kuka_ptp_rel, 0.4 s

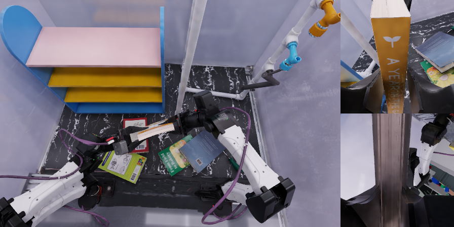R joints 29 78 72 -46 -48 103, 215 -19 280, 1 84 -54, -83 -29 -48, 21. L joints -36 49 22 34 38 22, 196 47 255, 27 -96 11, -85 -29 -45, 33. Camera -28 -41 903, 44 0 -90, 4 -100 2

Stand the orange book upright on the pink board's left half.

R: PTP_REL {A1 -0.01, A2 0.00, A3 -0.02, A4 -0.02, A5 0.01, A6 0.17}
R: GRIP(0.0)
L: PTP_REL {A1 -0.16, A2 0.13, A3 -0.11, A4 -0.35, A5 -0.75, A6 0.37}
L: GRIP(0.0)
